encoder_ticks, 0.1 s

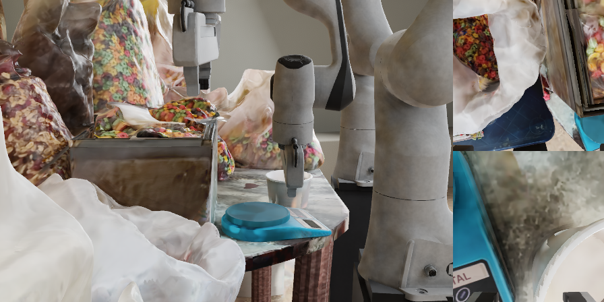R joints 21 12 31 -159 -36 161 126, 184 -18 60, 1 -12 -99, 8 -99 12, 41. L joints 0 -37 0 -158 0 119 46, 332 310 312, -2 -1 -100, -1 -100 1, 78. Camera 184 1150 386, 12 -97 -21, -99 -12 0
2283,2189,2401,237,1643,3882,3484,41,2049,1625,2052,254,2043,3406,2572,78

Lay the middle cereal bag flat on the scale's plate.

2285,2182,2403,233,1643,3880,3486,43,2049,1625,2052,254,2043,3406,2572,78
